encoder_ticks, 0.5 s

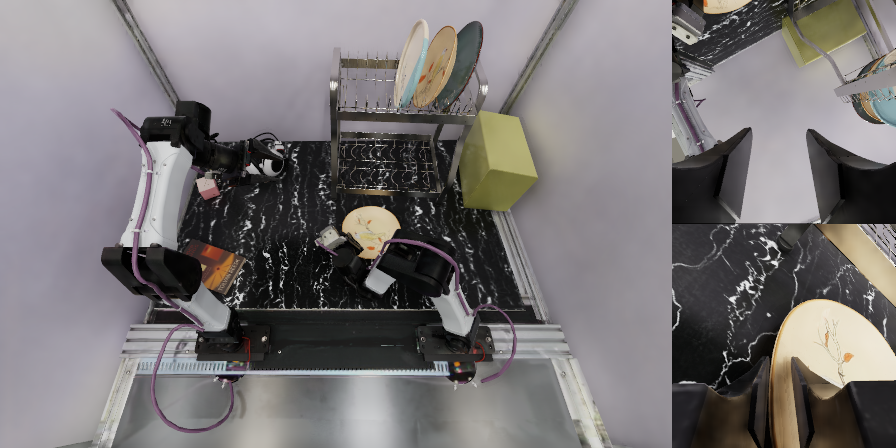R joints 60 123 40 62 46 -18, 320 -10 25, 95 20 -24, 30 -79 54, 19. L joints 0 96 109 -82 44 -83, 331 165 343, 26 -69 -67, 90 -9 43, 47. Camera -119 10 853, 51 1 -86, 0 -100 -1
2729,3443,2507,2752,2572,1838,19,2043,3144,3288,1115,2549,1103,47

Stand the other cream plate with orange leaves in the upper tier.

2727,3463,2507,2776,2573,1828,0,2043,3144,3288,1115,2549,1103,46
